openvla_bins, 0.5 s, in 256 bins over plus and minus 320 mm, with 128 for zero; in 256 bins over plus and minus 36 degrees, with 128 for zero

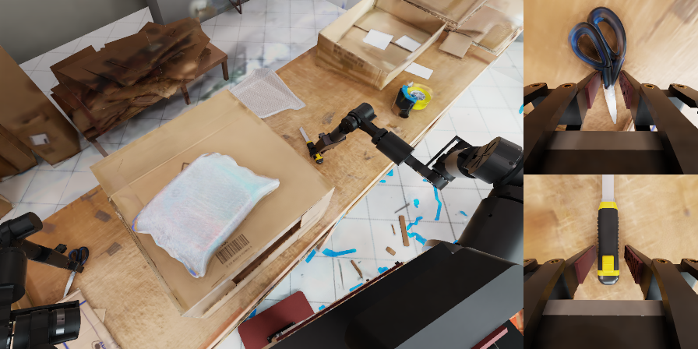R 259 -101 1324, -12 21 97, 93 -31 18, 48. L -704 353 1062, 0 51 86, 98 18 -10, 32. Camera 1110, 0 -51 -86

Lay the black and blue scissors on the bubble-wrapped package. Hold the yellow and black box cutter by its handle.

128 128 128 128 128 128 80 128 127 128 129 128 130 63
